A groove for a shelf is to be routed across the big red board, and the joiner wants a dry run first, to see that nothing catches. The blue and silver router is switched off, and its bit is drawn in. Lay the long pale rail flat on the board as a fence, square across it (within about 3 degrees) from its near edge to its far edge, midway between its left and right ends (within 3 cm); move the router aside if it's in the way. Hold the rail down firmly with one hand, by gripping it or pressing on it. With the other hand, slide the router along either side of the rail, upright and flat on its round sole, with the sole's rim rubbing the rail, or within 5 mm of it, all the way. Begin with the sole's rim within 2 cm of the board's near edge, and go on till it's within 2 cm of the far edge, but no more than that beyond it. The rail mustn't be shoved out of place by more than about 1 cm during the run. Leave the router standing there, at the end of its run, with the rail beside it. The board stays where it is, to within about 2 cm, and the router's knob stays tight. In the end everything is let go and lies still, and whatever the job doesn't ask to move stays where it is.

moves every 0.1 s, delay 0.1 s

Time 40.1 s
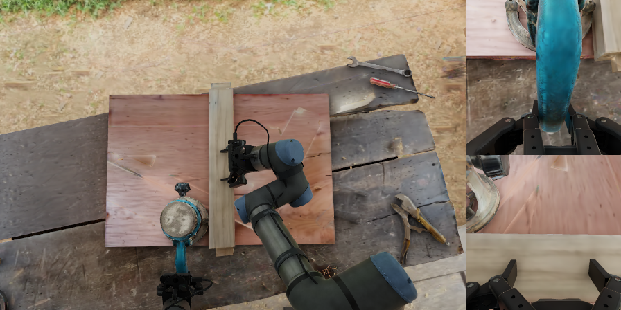C581 R489854299435576498498500600088 L461848212498591541600501502031

R501502500 L499497501
R501502500
R501502500 L499500503
R501502500 L499500504
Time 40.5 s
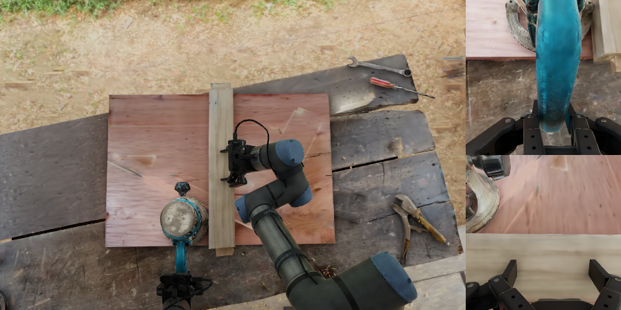C581 R489854299435576498498500600088 L461848213498591540600501502031

R501502500 L499499507
R501502500 L499499508
R501502500 L499499509
R501502500 L499500509
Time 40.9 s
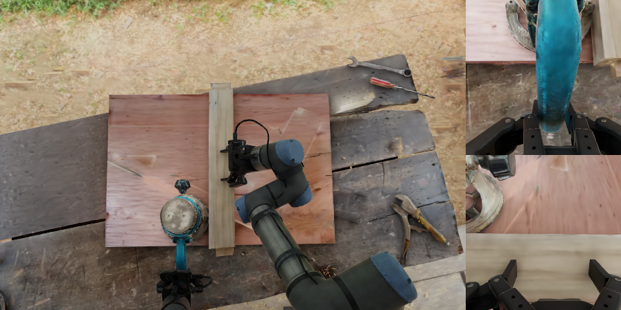C581 R489854299435576498498500600088 L461848215498591540600501502031

R501502500 L499500509
R501502500 L499500509
R501502500 L498499509
R501502500 L498499509
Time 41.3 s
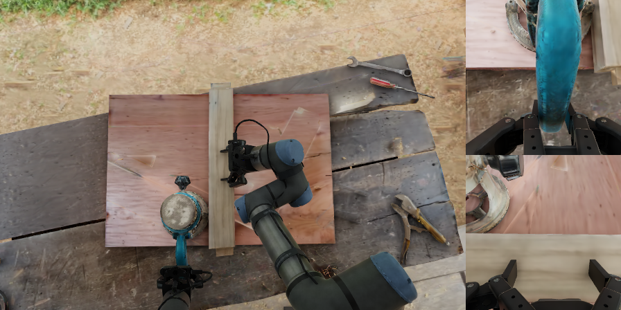C581 R489854299435576498498500600088 L461848218498591540600501502031

R501502500 L498499509
R501502500 L499500509
R501502500 L499499509
R501502500 L499499509
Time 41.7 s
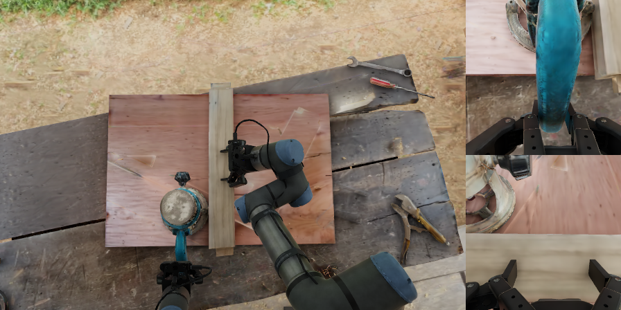C581 R489854299435576498498500600088 L460847222498591540600501502031

R501502500 L499499509
R501502500 L499500509
R501502500 L499500509
R501502500 L499500509
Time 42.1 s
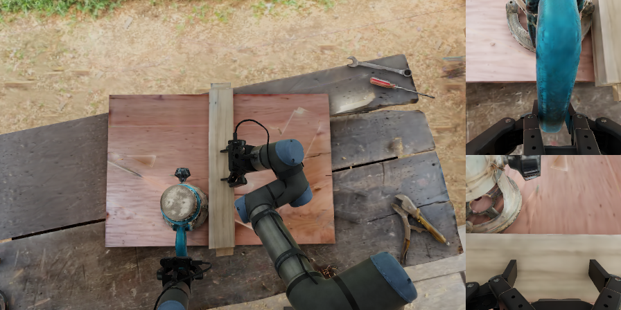C581 R489854299435576498498500600088 L460847225498591540600501502031

R501502500 L499499509
R501502500 L499499509
R501502500 L498499509
R501502500 L498500509
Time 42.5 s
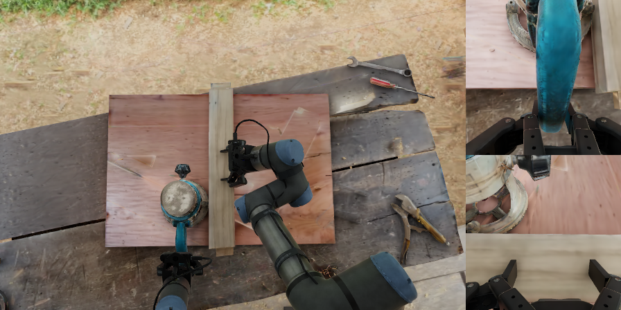C581 R489854299435576498498500600088 L460847227498591540600501502031

R501502500 L498500509
R501502500 L499500509
R501502500 L499499509
R501502500 L499499509
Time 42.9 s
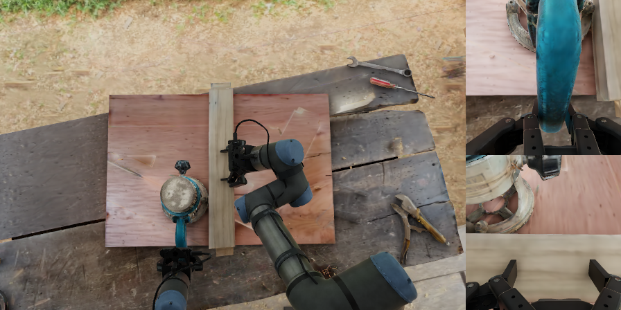C581 R489854299435576498498500600088 L460847231498591540600501502031

R501502500 L499499509
R501502500 L499500509
R501502500 L499500509
R501502500 L498500509
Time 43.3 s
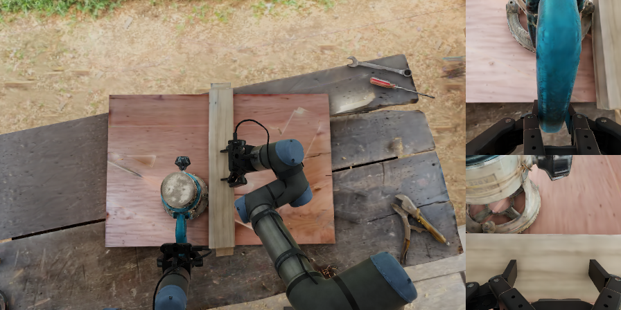C581 R489854299435576498498500600088 L460847234498591540600501502031

R501502500 L498499509
R501502500 L498499509
R501502500 L499499509
R501502500 L499500509
